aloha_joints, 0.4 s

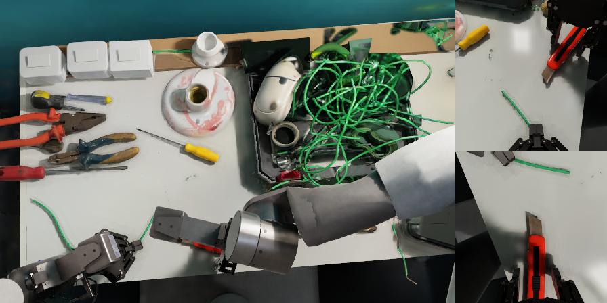R joints 77 24 -116 -125 115 47 -48, 166 2 16, -2 19 -98, 96 -28 -7, 44. L joints 60 34 -14 -130 5 6 -51, 173 159 12, 28 -69 -67, -93 -37 0, 0. Camera 152 -1 970, 19 0 -98, -2 -100 0
[1.047, 0.597, -0.241, -2.266, 0.081, 0.105, -0.894, 0.00, 1.352, 0.411, -2.019, -2.182, 2.000, 0.814, -0.831, 0.62]

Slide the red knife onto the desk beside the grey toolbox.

[1.046, 0.598, -0.236, -2.261, 0.087, 0.112, -0.891, 0.00, 1.350, 0.414, -2.022, -2.183, 2.000, 0.807, -0.836, 0.00]
